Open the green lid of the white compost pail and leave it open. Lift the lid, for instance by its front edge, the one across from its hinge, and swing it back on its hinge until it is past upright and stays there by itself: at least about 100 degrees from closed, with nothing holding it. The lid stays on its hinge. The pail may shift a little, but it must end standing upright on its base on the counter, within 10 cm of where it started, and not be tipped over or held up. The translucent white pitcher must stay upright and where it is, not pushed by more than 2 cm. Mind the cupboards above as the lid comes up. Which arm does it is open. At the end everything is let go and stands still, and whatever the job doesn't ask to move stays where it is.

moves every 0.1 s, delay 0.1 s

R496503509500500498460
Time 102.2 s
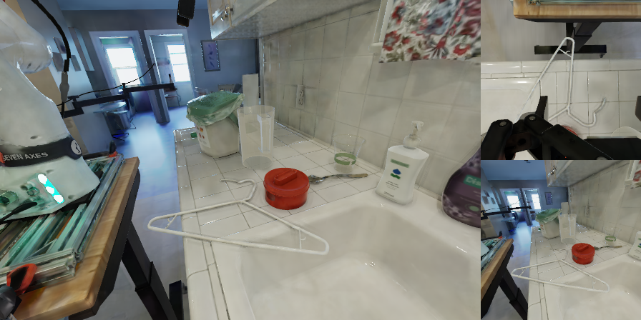C527 R475486348469595495469495595089e377401351

R492507518500500495460
R485513536501500490460
R478518551502500486460
R470521565503500482460
R464523571503501479460
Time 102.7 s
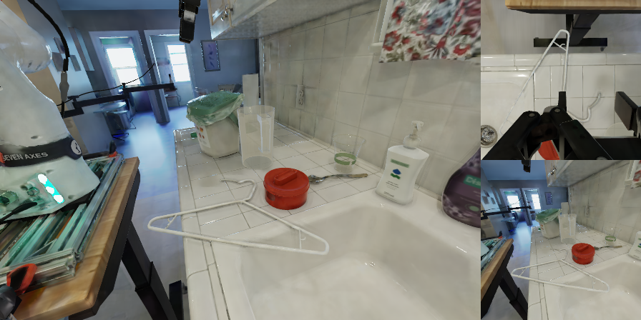C527 R472491360477597494467498594044e369402350

R460524573503501478460
R459525572504501477466
R460526570504501477476
R461526568504501478486
R463526567504502478500
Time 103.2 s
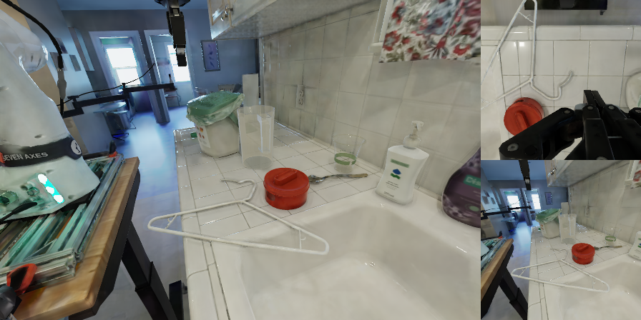C527 R460500386499600496466504594002e351406346

R464526567504502478500
R466525566505501478500
R467525566505501479500
R468525566504501479500
R469525567504501480500
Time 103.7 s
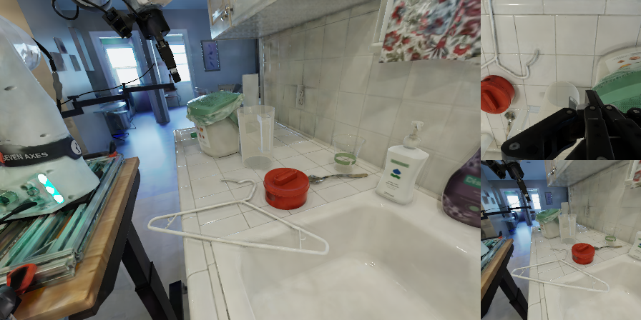C527 R446511416529596500468510594000e340412344

R470525567504501481500
R470526569504501482500
R475524562503501485500
R482521554502501487500
R491514542502501490500
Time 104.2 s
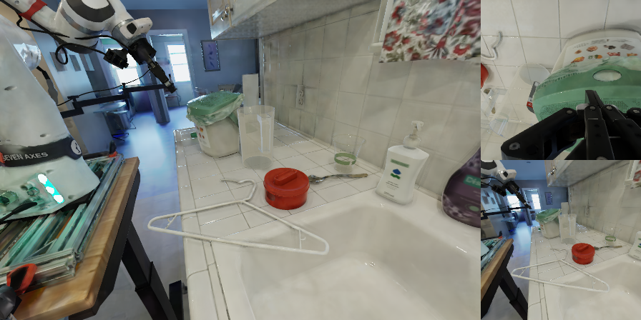C527 R433520439551586503471514595000e336413352

R496509534501500493500
R500504522501500496500
R503501515
R504499509
R504499507
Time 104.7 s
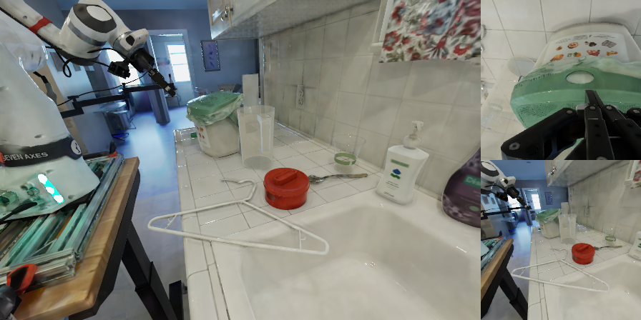C527 R431522446556583504472514595000e335414359

R503499506
R503499506
R503500505
R502500504
R501500502
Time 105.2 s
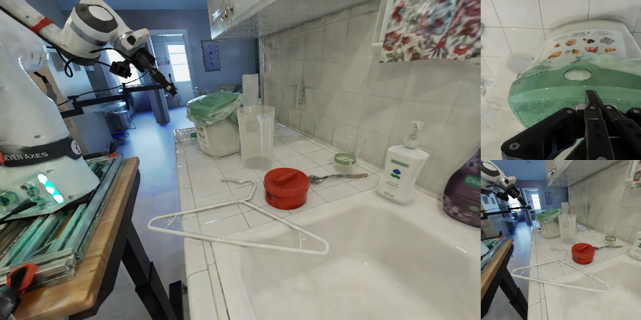C527 R432522447556583504472514595000e335414360

hold
hold
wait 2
R501511496501499497500
R503521492502497494500
R505535486503495491500
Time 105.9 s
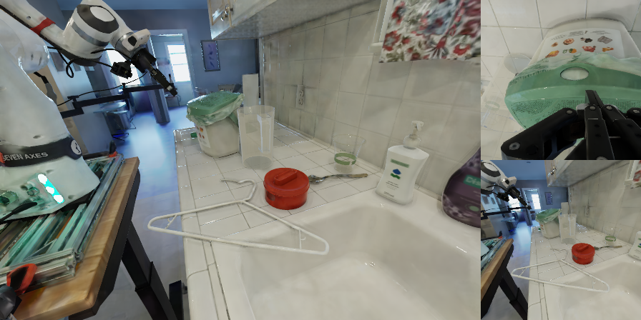C527 R432523448557582505471514595000e335414362

R507543481504494489500
R508536481503496490500
R510534481504496489500
R511533485504495487500
R511526487504496487500
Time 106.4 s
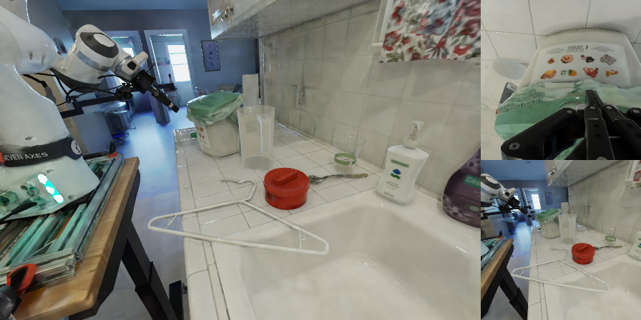C527 R431541445563576515465510593000e330421376

R519525491502498489500
R526522498501499491500
R532517504500500494500
R534512509500501495500
R531503511500501496500
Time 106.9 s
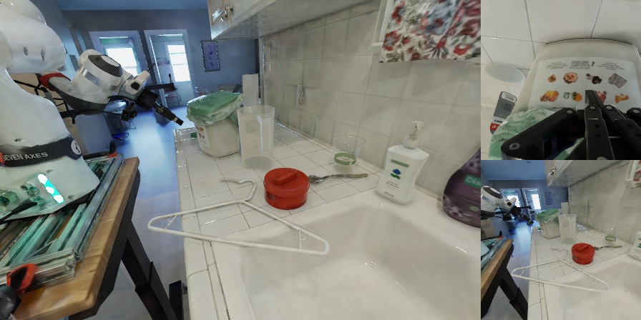C527 R435551443567572518463511592000e325432390

R525497511500500496500
R517490508500499497500
R511485504500499497500
R506478500499499497500
R503472498499498497500
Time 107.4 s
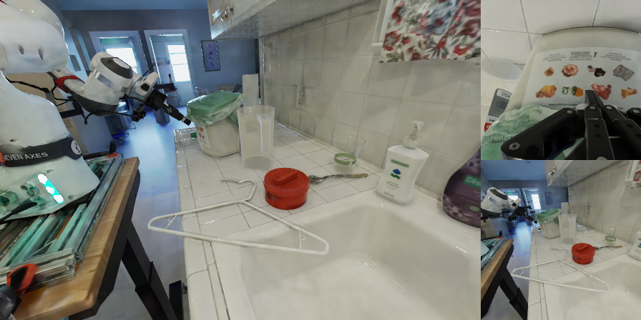C527 R441551447568571518465510593000e327434396

R500464495498499497500
R496460490497499498500
R496450489497500499500
R497444489
R501437491497500501500
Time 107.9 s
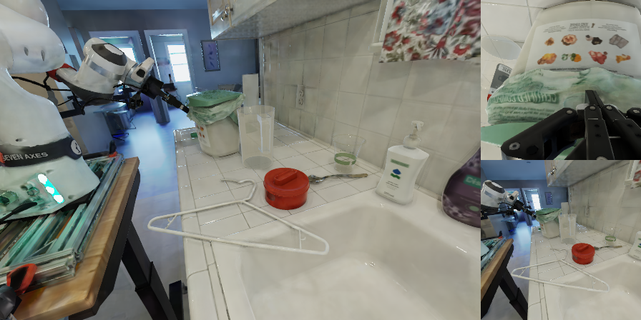C527 R441537448570568519464511593000e326429385

R505434493497500502500
R513432497497500502500
R519431501497500502500
R527432508497500502500
R533432513497499501500
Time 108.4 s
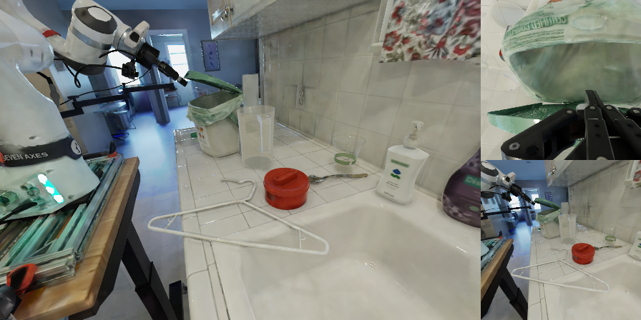C527 R446509450570568519465510593000e329419365

R540437518497499501500
R544442521496499502500
R552450525496500503500
R558456528496500503500
R557467527497500503500
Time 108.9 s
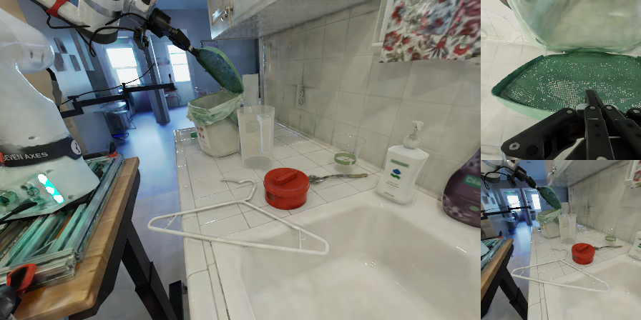C527 R460488457572567519465511593000e336414366

R552476526497500504500
R544484524497499504500e552481520
R537490524497499503500
R531493521497499503500
R526496518498500503500
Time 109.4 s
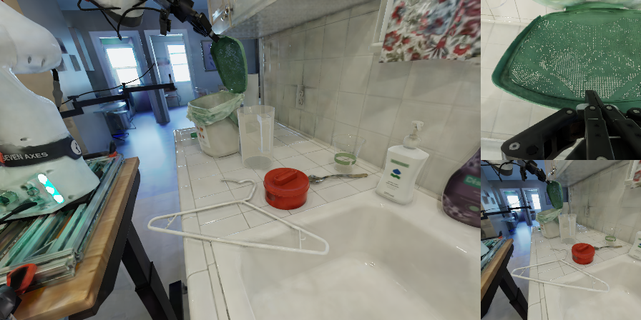C527 R479479465571568519464511593000e352408375

R521496515498500502500
R513497510
R510499508
R509499506
R508500505498502501500
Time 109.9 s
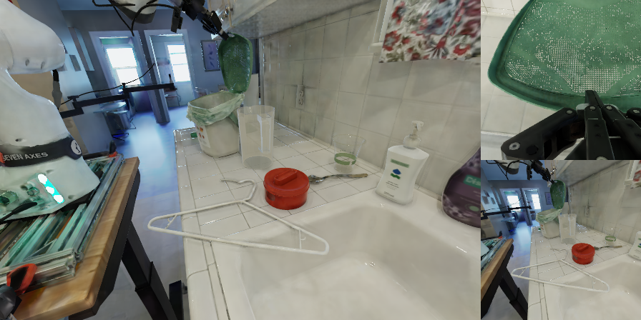C527 R486478470570569520463511592000e361406379

R508500504498502501500
R508500504498502501500
R508500504498501501500
R508499504498501501500
R505500502498501501500
